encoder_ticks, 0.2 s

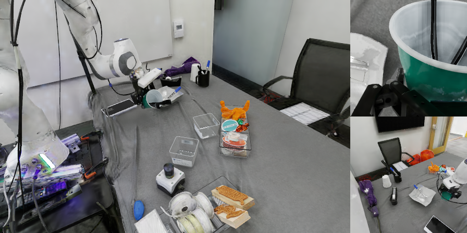R joints -3 16 15 -144 -38 167 -69, 478 142 97, 20 -3 -98, -88 -45 -17, 74. Camera 257 -727 611, 32 76 -57, 90 -44 -7
2018,2226,2223,415,1611,3951,1259,74

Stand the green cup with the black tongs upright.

2014,2219,2231,411,1622,3944,1250,73
